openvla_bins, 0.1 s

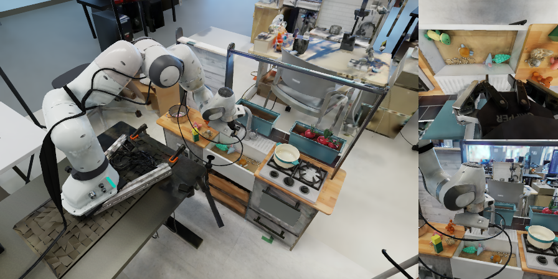R 112 -35 1331, 12 53 84, -82 -42 38, 54. Camera 1152, 0 -70 -71

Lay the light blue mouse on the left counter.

130 132 131 129 128 127 163
